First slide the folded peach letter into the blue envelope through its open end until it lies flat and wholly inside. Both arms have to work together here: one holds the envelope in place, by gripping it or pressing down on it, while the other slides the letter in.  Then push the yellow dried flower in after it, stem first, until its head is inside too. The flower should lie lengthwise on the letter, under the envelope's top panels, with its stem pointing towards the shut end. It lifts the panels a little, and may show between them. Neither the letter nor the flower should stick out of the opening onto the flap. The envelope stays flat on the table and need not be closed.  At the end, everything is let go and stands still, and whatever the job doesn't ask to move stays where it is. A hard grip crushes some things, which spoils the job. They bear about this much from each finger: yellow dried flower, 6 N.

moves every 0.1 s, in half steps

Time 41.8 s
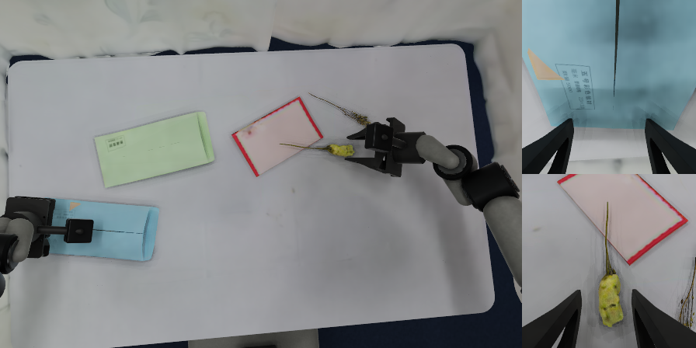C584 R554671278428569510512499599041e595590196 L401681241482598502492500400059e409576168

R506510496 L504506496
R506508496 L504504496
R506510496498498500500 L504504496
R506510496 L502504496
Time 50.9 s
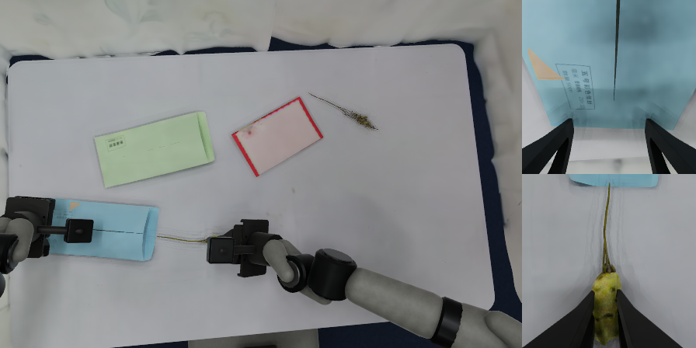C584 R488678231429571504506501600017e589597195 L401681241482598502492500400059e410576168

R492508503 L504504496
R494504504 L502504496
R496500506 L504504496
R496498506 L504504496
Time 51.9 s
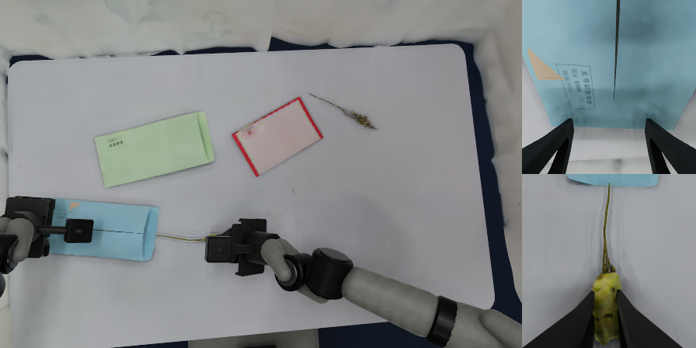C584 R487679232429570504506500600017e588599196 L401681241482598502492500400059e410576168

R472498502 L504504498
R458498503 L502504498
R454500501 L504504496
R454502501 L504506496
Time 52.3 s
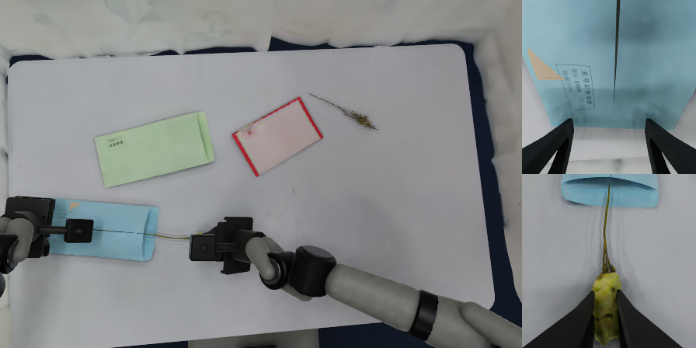C584 R480678233429570505506499600017e583601198 L401681241482598502492501400059e410576168

R452500501 L502504496
R440500504 L504504496
R430500503 L504506496
R420498503 L504504496
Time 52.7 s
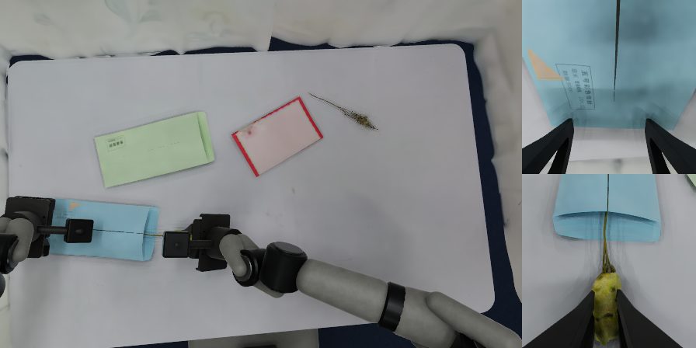C584 R470679234429570505506500600017e576605200 L401681241482598502492501400059e410576168

R420498501 L504504496
R432498502 L504504498
R444498500 L502504498
R454502501 L504504496
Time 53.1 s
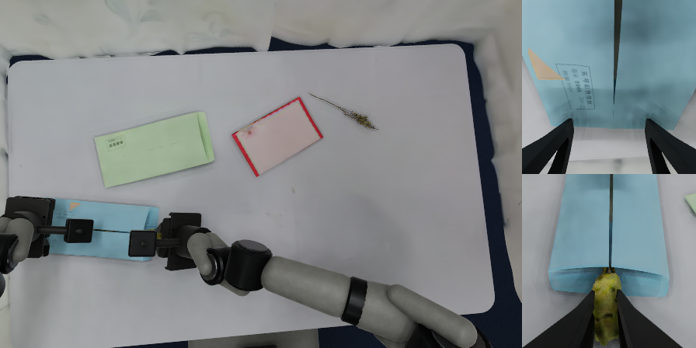C584 R455678235429570504506500600017e564609203 L401681241482598502492501400059e410576168

R460502501 L504506496
R476500498498500500513 L504504496
R492498497498500500513 L504504496
R500500498500500500508 L504504496
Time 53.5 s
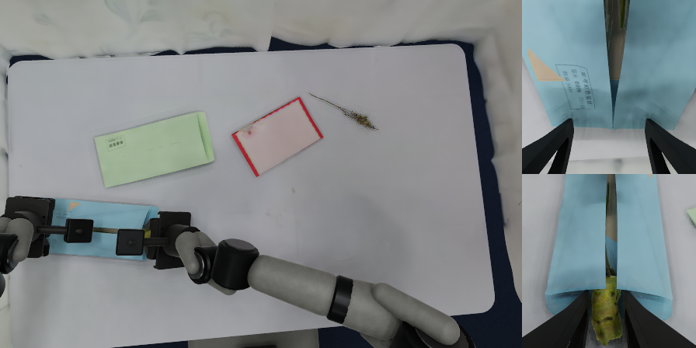C584 R451678235428570505506500600028e560610203 L401681241482598502492501400059e410576168

L504504498
L502504498
L504504496
R514502497499500508500 L502504496
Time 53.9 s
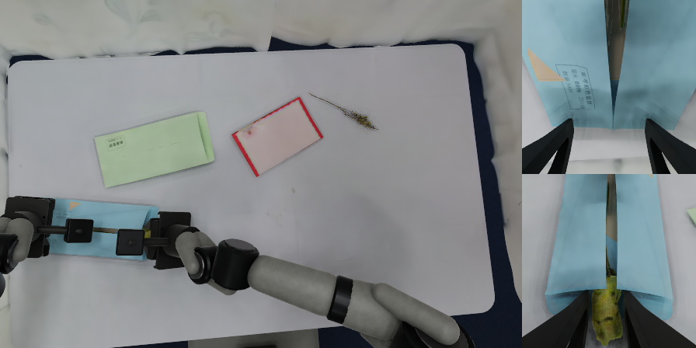C584 R451678235428569505506500600028e561611202 L401681241482598502492501400059e409576168

R528504496501500516500 L502504498
R538508496501500520500 L502504498
R538512496499500518500 L502504496
R528504496499498516500 L504506496
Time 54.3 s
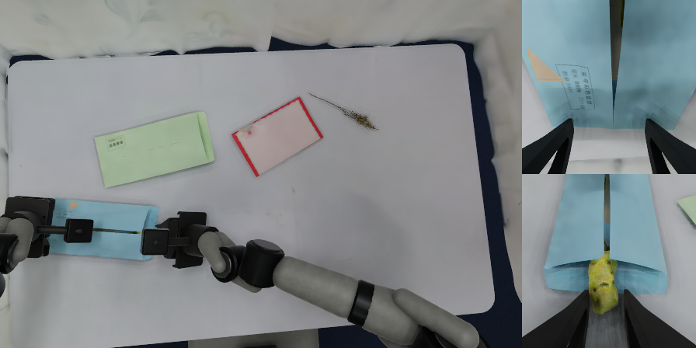C584 R458680235420560506507499600028e568613199 L401681241482598502492501400059e410576168

R514498493499498510500 L502504496
R510498495499498508500 L502504496
R506494494499498510500 L502504496
R510498495499498510500 L504504496
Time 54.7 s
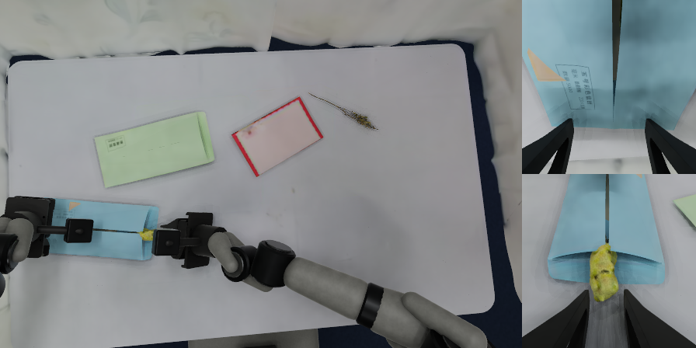C584 R460680235417555507508499600028e571614198 L401681241482598502492501400059e410576168

R512502493499496508500 L502504496
R512500493499496508500 L502504498
R514500497499498508500e515512485 L502504498
R510502497e511510487 L504504496
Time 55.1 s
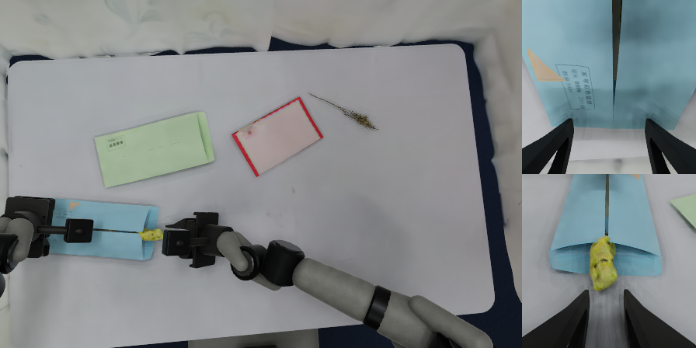C584 R462680235414551507507499600028e573615196 L401681241482598502492501400059e410576168

R503500492 L504504496
R497496490 L502504496
R495494492 L502504498
R497496492 L502504498
R497496492 L504504496
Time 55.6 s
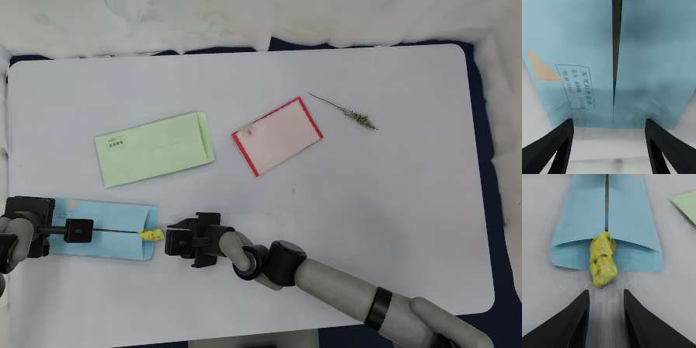C584 R463680235414550506507500600028e574615195 L401681241482598502492501400059e410576168

R496496494 L502504496
L502504498
L502504496
L504504496
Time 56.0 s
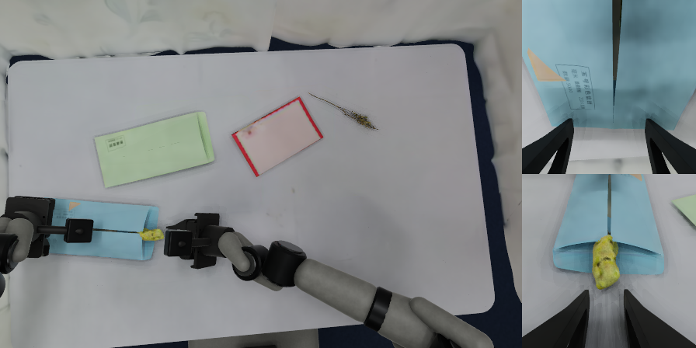C584 R462680234414550506507500600028e574615195 L401681241482598502492501400059e410576168

R500500496500504500484 L504504496
R501500492500506500484 L502504498
R490504493500506500486 L502504498
R482510497 L502504496
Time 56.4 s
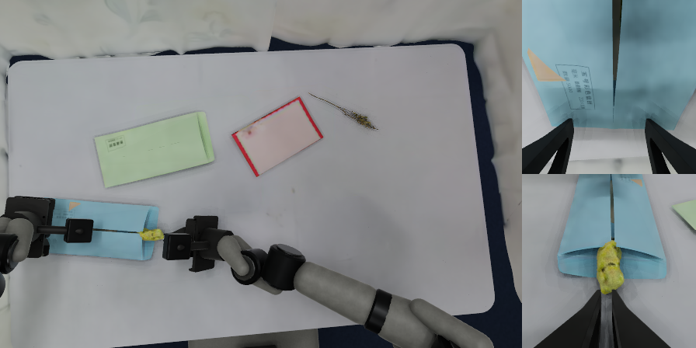C584 R461679233413549507508500600006e574616195 L401681241482598502492501400059e410576168

R474510502 L504504496
R466506506 L502504496
R467506508 L502504498
R469506508 L502504498
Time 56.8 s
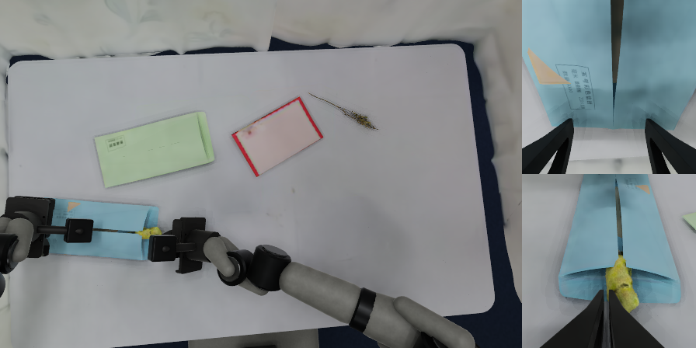C584 R455679232413549506507500600004e569618195 L401681241482598502492501400059e410576168

R481506509 L504504496
R483506511 L504504496
R485508513500504496500 L502504498
R483506513 L502504498
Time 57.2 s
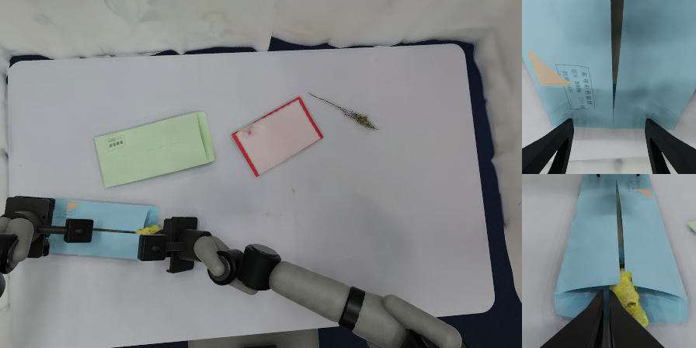C584 R451680233413549506507500600004e565619196 L401681241482598502492501400059e410576168

R487502511 L502504496
R491504509 L504504496
R491506507 L504504496
R490506507 L504504496
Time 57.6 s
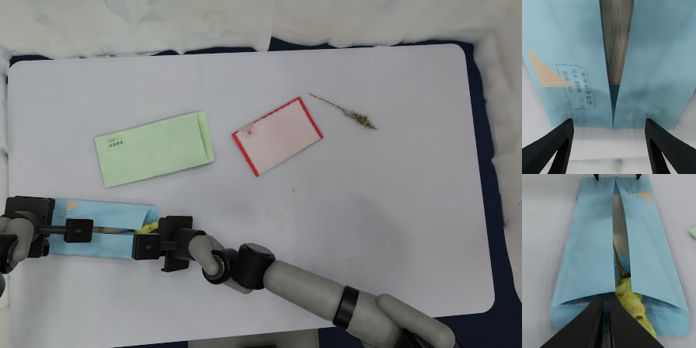C584 R449680233413550506507500600004e563619196 L401681241482598502492501400059e410576168

R487504509 L502504496
R484500507 L502504496
R484496505 L504504496
R488496503 L504504496
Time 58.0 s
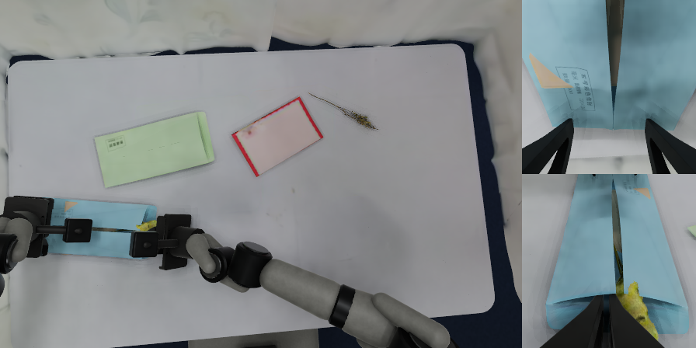C584 R448681234414551507508500600004e562619196 L400681241481598502492501400059e409576168

R490496503 L504504496
R492496503 L504504496
R492496503 L506504496
R492496503 L506504496
R492496501 L504504496
R492496501 L504504496
R494496502 L504504496
R506494500 L504504496
R518494497 L504504496
R530494498500500498500 L504506496
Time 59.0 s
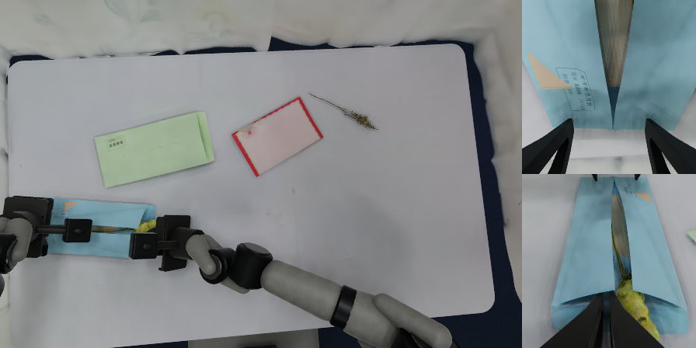C584 R448679234413550506507500600004e563619196 L400681241481598502492501400059e409576168

R542502501 L504506496
R546494503499496490505 L506506496
R544482501499492486505 L506506496
R528482504501494490500 L506506496
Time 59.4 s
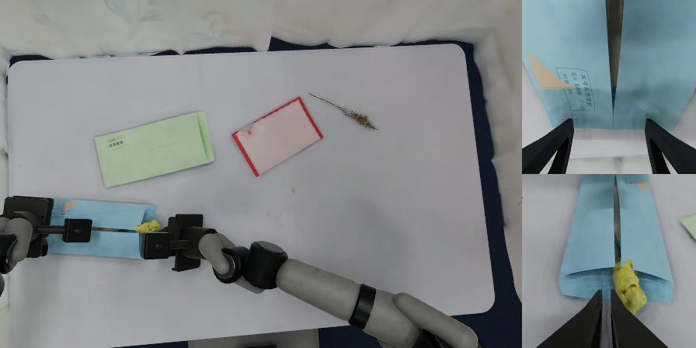C584 R455676235416554505505499600007e569615198 L400681241481598502492501400059e409577168

R519484511501490486516 L506506496
R517492509497486482515 L506506496
R513482515499484482509 L506506496
R509486515501492490500 L506506496
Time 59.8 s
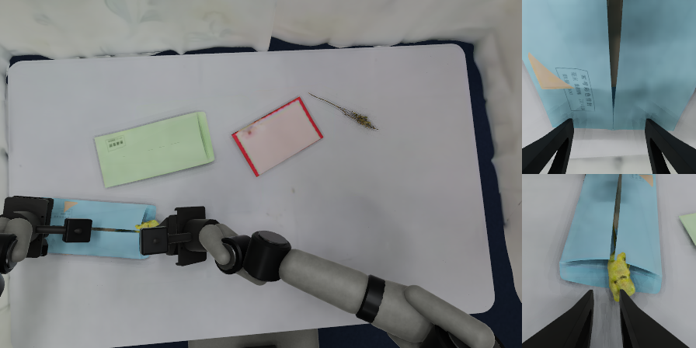C584 R458673236421562498496498600021e569609202 L400681241481598502492501400059e409577168

R501492512499494492523 L506506496
R501500510499492490523 L506506496
R501502514499492490513 L506506496
R501496518501494492500 L506506496
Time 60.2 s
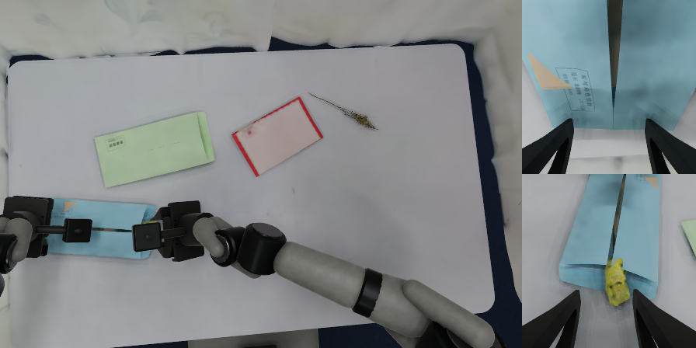C584 R457672237424565492490500599043e567606204 L400681241481598502492501400059e409577168

R503500516501494492500 L506506498
R505500516501494490500 L506506496
R503498518503494490500 L508506497
R503498516503496492500 L508506497
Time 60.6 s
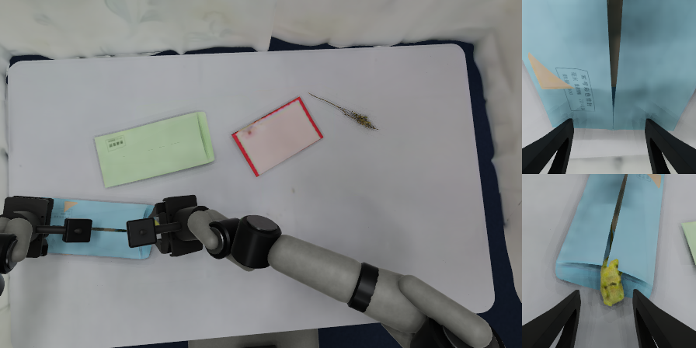C584 R457672238428568489485500599043e564604206 L400681241481598502492501400059e409577168

R503500512 L506506496
R507504509 L504506496
R507504509 L506506496
R507504509 L506506496
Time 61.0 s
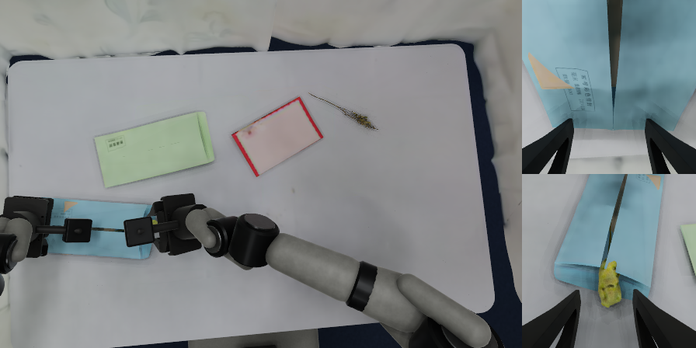C584 R456671239428569489484500599043e564603206 L400681241481598502492501400059e409577168

R507504509 L506506496
R506502506 L506506496
R504502504 L506506496
L506506496
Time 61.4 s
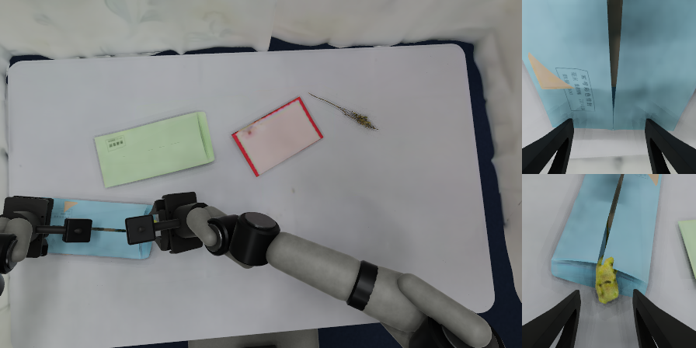C584 R457672240429569489485500599043e563603206 L400681241481598502492501400059e409577168

L506506496
L506506498
L508506497
R490512497500506500495 L506506496
R482522495500510500495 L506506498
R480516495500508502500 L506506496
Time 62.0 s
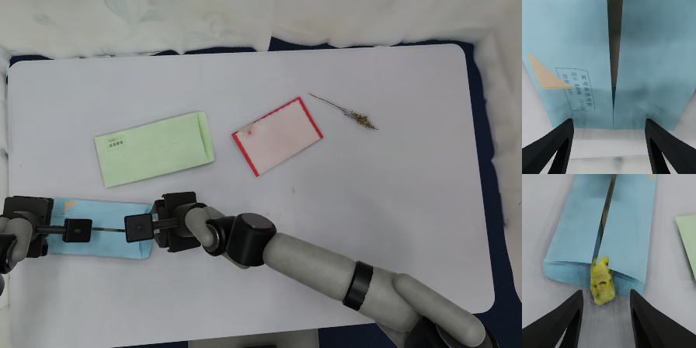C584 R456674240429570491488500599038e562604206 L400681241481598502492501400059e409577168

R483516489500506502495 L506506496
R488518495500506500495 L506506496
R486520493 L506506496
R486516493500504502500 L506506496
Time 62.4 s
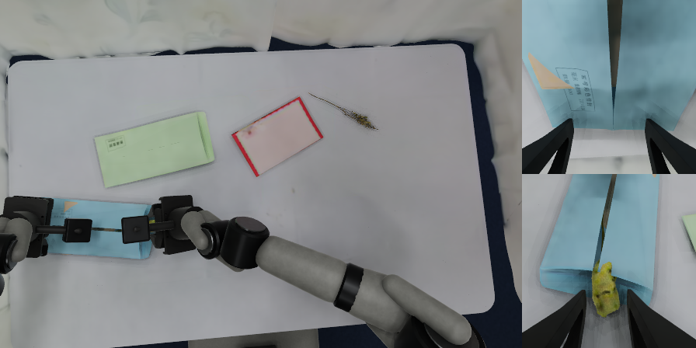C584 R454677239429570493491501600033e560606205 L400681241481598502492501400059e409577168

R488512495 L506506496
R490512497 L508506497
R490512497 L508506497
R486510497 L506506496
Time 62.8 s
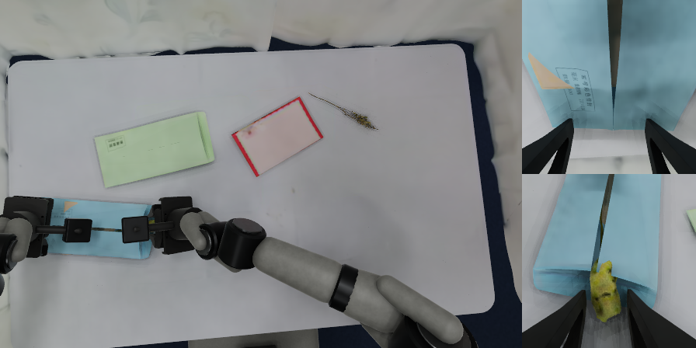C584 R453679239429570493492501600033e559608205 L400681241481598502492501400059e409577168

R486506497 L504506496
R492502497502500502495 L504506496
R494498498502500502495 L506506496
R494498498502500502495 L508506497
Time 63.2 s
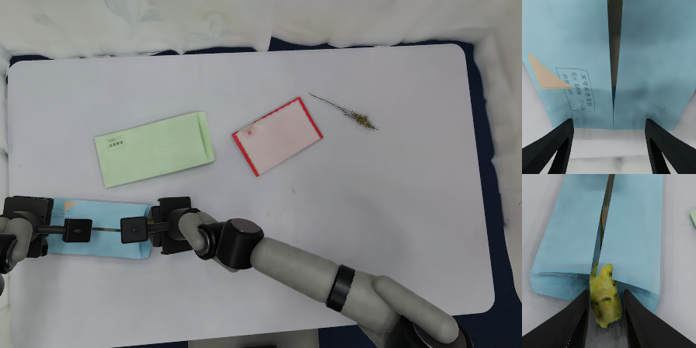C584 R453680239429570494492501600028e558608205 L400681241481598502492501400059e409577168

R494498498502500502495 L506506496
R494498498502500502495 L506506496
R494498498500500502495 L506506496
R496498498500500502495 L506506496
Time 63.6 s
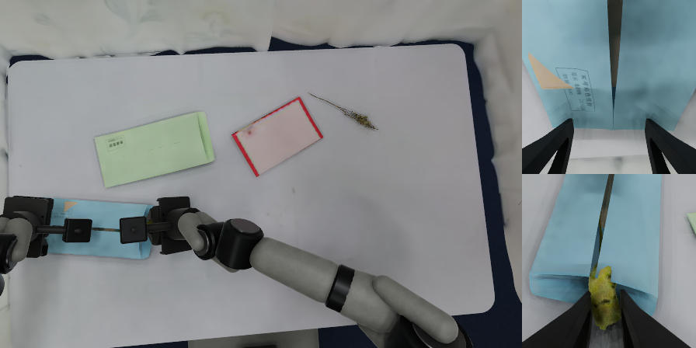C584 R452680239429570494492500600021e558608205 L400681241481598502492501400059e409577168

R498500496500500502495 L506506496
L506506496
L506506496
L506506496
L506506496
L506506496
L506506496
L506506496
L506506496
L506506496
L506506496
L506506496
L508506497
R504500500 L508506497
R508500499500502500500 L506506496
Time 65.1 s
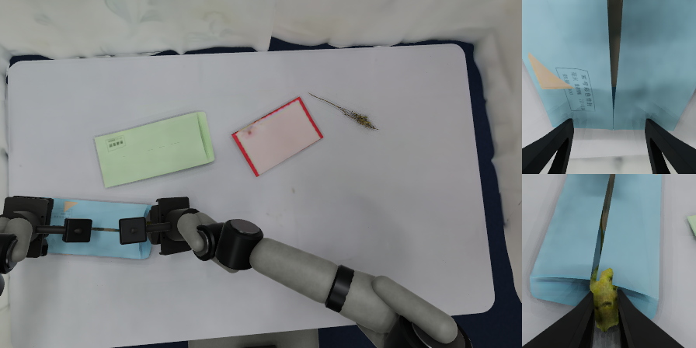C584 R452680239428569495492500600018e558609204 L400681241481598502492501400059e409577168

R512500499 L506506496
R512502495500506498500 L506506496
R513504491498510498500 L506506496
R511504485498512498500 L506506496
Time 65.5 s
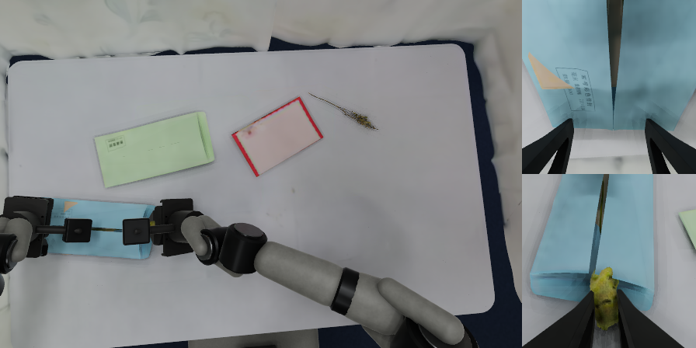C584 R453679239427569499497498600018e560609204 L400681241481598502492501400059e409577168

R511506489498508498500 L506506496
R509508487498510498500 L506506496
R509506487498514498500 L506506496
R505506484496510498500 L506506496
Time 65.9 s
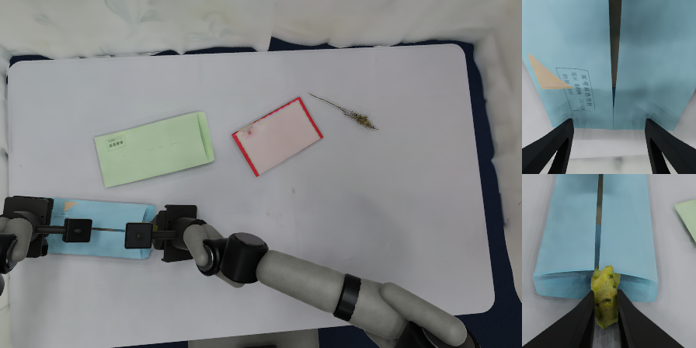C584 R454679238428569505505498600018e562611202 L400681241481598502492501400059e409577168

R499506488 L506506496
R494506496 L506506496
R494504496 L506506496
R490502495 L506506496
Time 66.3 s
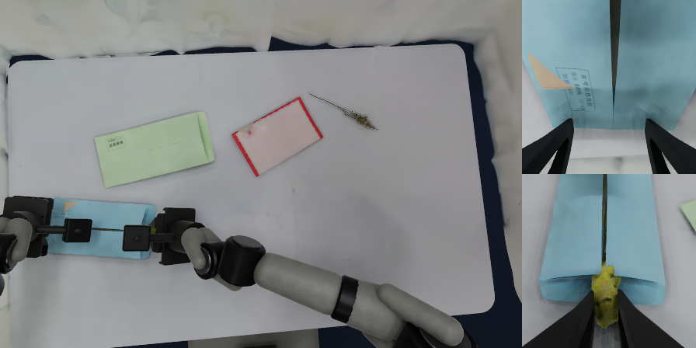C584 R453679237428569505506499600018e561612202 L400681241481598502492501400059e409577168

R492504499 L506506496
R490506499 L506506496
R490504499 L506506496
R490504499 L506506496
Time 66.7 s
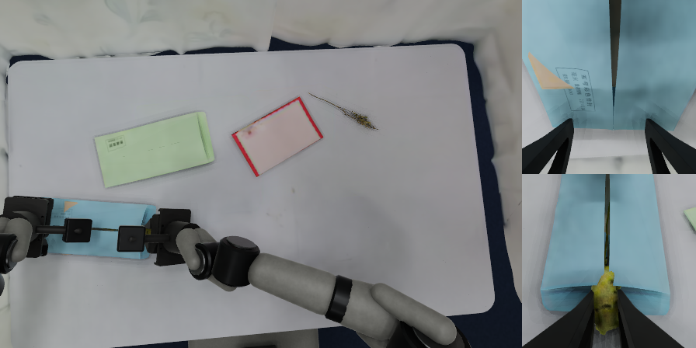C584 R451679236428569504506500600018e560612202 L400681241481598502492501400059e409577168

R492504501 L506506496
R492504501 L506506496
R490500501 L506506496
R490498499 L506506496
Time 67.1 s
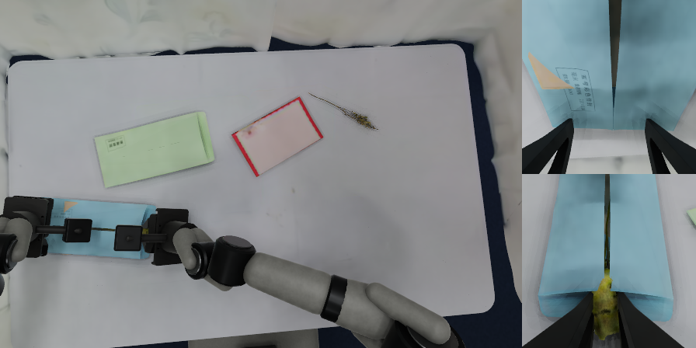C584 R450680236428570504506500600018e558612202 L400681241481598502492501400059e409577168

R492496499 L506506496
R494496500 L506506496
R494496500 L508506497
R494494500 L508506497
R494496500 L506506496
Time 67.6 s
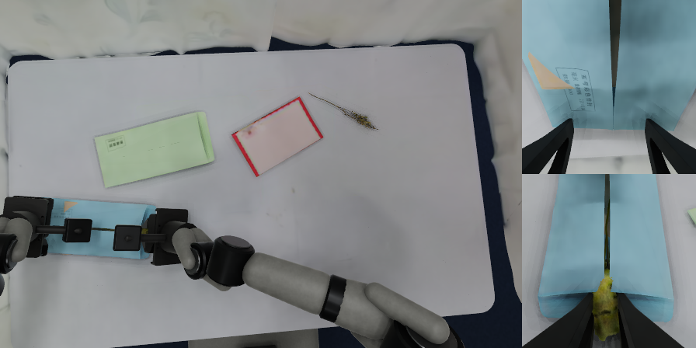C584 R450680236429570504506500600018e558612202 L400681241481598502492501400059e409577168

R500500500 L506506496
L506506496
L506506496
L506506496
R502498500 L506506496
R504496500500502500500 L506506496
R506494500 L506506496
R504488500 L506506496
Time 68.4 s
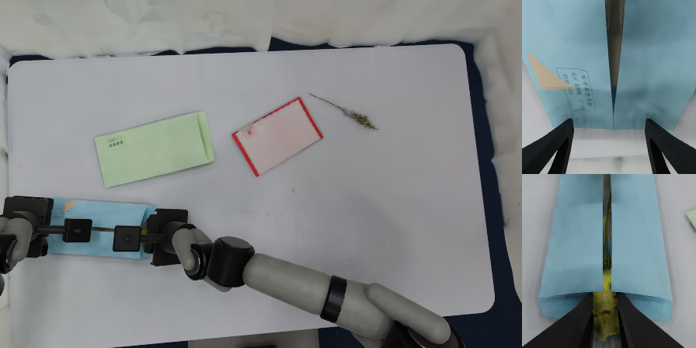C584 R450680236429570505507500600018e558612202 L400681241481598502492501400059e409577168

R500492502 L506506496
R496496504 L506506496
R496500504 L506506496
R492498503 L506506496
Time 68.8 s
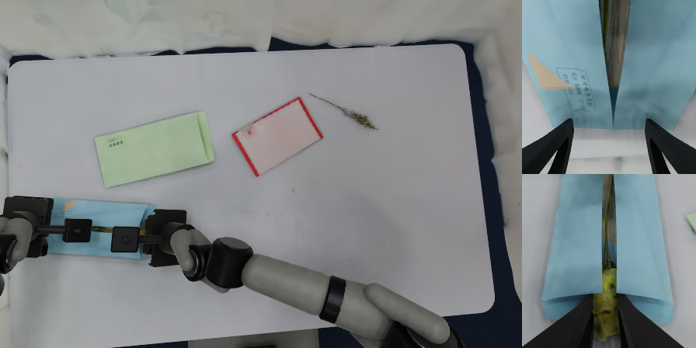C584 R449679236429570505507500600018e558612202 L400681241481598502492501400059e409577168

R492496503 L506506496
R494494504 L506506496
R496494502 L506506496
R496494502 L508506497
R496496502 L508506497
R498496504 L506506496
R496496502 L504506496
R496496502 L506506496
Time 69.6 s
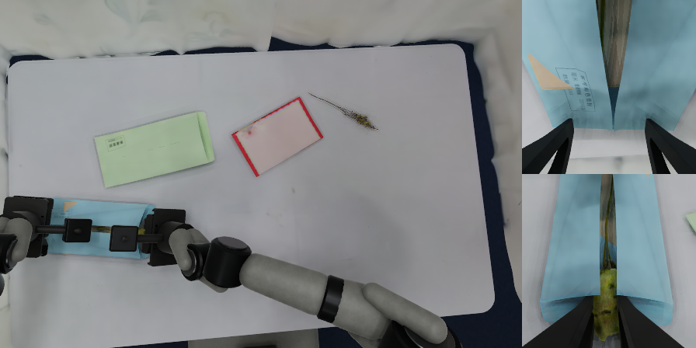C584 R449679236429570505507500600018e557612202 L400681241481598502492501400059e409577168

R498494502502500500511 L508506497
R498496500502500500511 L506506496
R510498501501500508508 L506506496
R522500497501500516500 L506506496
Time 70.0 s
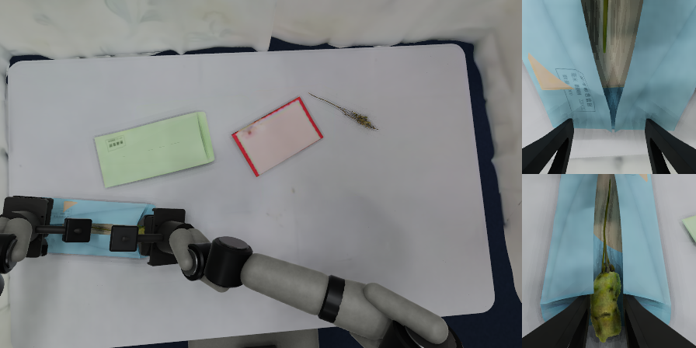C584 R449678237426567506507499600027e558613202 L400681241481598502492501400059e409577168

R530502496501500520500 L506506496
R536512496499500516500 L506506496
R534512498499500512500 L508506497
R526508496499498510500 L508506497
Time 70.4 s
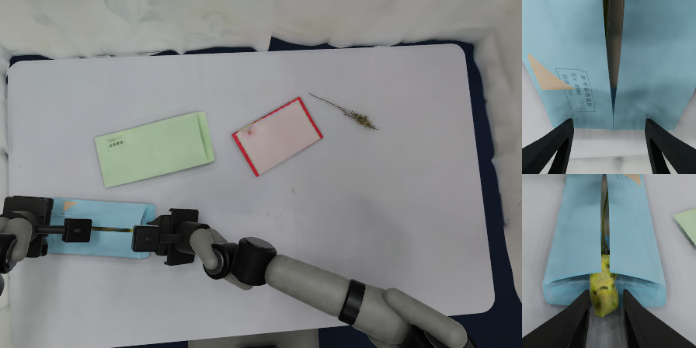C584 R453678237419558507508499600027e565615199 L400681241481598502492501400059e409577168

R520506495499498510500 L506506496
R520508495499498508500 L506506496
R520510495500500506500 L506506496
R520508495500500506500 L506506496
